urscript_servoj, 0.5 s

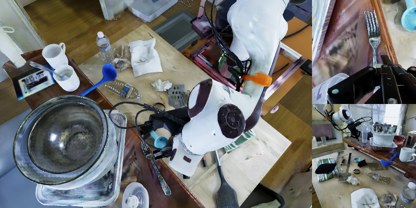R joints 9 17 10 -102 -30 128 -36, 674 144 229, 31 -26 -92, -88 29 -37, 1. Camera 784 248 917, -29 -34 -89, -75 66 0
servoj([0.1554, 0.2938, 0.1720, -1.7850, -0.5172, 2.2382, -0.6268])
rq_move(253)

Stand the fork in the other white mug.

servoj([0.1477, 0.3990, 0.1947, -1.6293, -0.4384, 2.1541, -0.7590])
rq_move(166)
